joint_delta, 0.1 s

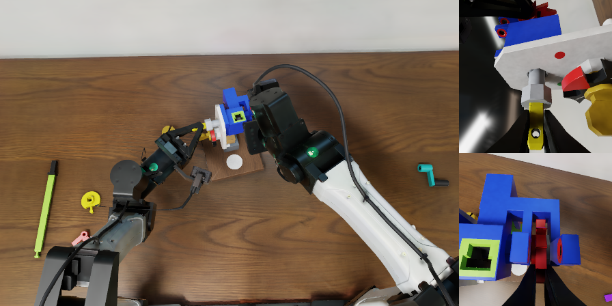R joints 34 93 86 -41 13 14, 394 -33 261, 67 18 -72, 26 -97 -1, 7. L joints -7 90 30 67 39 95, 385 98 249, 69 -72 9, 19 6 -98, 11. Camera 50 42 932, 38 -1 -93, -3 -100 0

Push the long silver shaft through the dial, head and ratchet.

R500500500500501501493 L490511495528489499489
